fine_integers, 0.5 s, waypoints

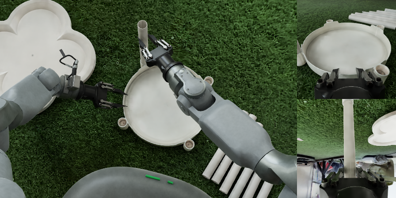R 598 193 243, 61 72 -35, -76 64 -1, 28. L 435 213 38, 23 -79 -56, -96 -28 0, 42. Camera 120 20 1244, 27 9 -96, 31 -95 0
59821,19349,24301,-8353,17856,5713,2812,43458,21336,3785,18956,-14189,10021,4200

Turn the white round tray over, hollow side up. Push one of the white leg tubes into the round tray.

59824,19320,23755,-8348,17862,5691,0,43471,21333,3791,18964,-14186,10019,4198
